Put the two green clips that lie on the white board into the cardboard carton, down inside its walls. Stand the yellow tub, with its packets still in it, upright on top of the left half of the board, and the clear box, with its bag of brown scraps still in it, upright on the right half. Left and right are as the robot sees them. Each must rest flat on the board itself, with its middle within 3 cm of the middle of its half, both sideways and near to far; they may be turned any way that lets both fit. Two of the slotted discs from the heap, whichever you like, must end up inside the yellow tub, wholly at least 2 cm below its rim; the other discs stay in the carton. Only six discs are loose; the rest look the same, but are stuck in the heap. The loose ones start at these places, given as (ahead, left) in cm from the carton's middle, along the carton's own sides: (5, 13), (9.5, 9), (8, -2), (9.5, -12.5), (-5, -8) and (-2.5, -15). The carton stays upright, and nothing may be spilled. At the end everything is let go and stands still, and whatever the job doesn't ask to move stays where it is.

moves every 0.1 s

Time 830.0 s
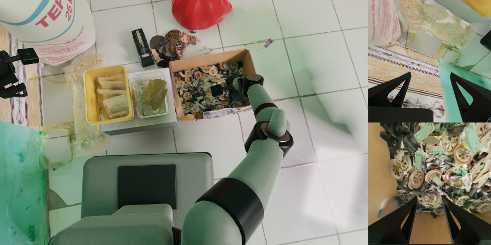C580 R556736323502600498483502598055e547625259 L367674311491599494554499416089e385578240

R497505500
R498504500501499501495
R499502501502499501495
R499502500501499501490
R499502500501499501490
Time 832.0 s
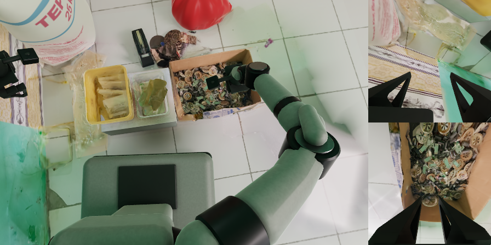C580 R546708323498600499475500597036e557602253 L367674311491599494554499416089e385578240

R476450502500495501500
R475452500500495500500
R475452500499495500500
R474452500499495501500
R475451501500495501500
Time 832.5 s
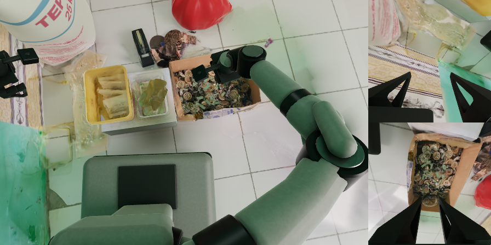C580 R530684323495600499465499594036e558589249 L367674311491599494554499416089e385578240

R487471499
R499490499
R506501497498502499500
R505501497498502499500
R505501498
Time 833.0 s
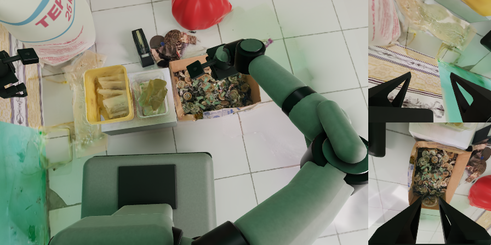C580 R528679323495600499463499593036e557586248 L367674311491599494554499416089e385578240

R502500499
R502500499
hold
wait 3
R495501502e498501502
R479502506501501501500e493502509
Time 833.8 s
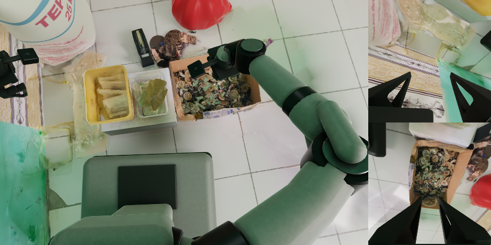C580 R529679323496600498466500594036e556586249 L367674311491599494554499416089e385578240

R458505511501502503500e486505517
R432506515502500505500e477507526
R414506516503500506500e469508531
R406505510503501505500e462508533
R402506502502501504500e456508532
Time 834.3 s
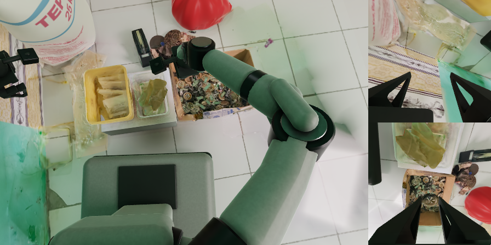C580 R494684325489599499472498596036e543590260 L367674311491599494554499416089e385578240

R401505493501500502500e451507530
R404504483501500500500e448506526
R410502474501499499500e447504520
R422502469501498497500e448503515
R435500469501498496500e452502510
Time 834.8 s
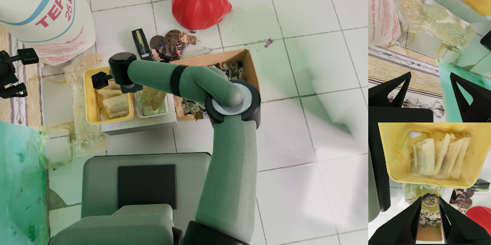C580 R453687312492600497475501597036e519593270 L367674311491599494554499416089e385578240

R449499471502498496500e459501506
R463499477502498496500e469500503
R478499487502498498500e481500501
R490498498e492499500
R498498503
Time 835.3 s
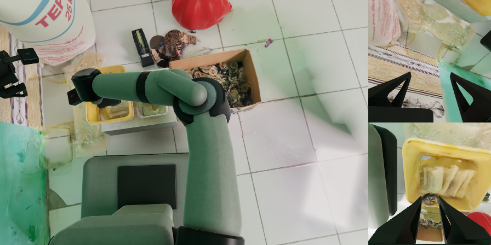C580 R440687302496600497472502596036e507593271 L367674311491599494554499416089e385578240

R499499504
R499499503
R499499503
R499499503
R499499502
hold
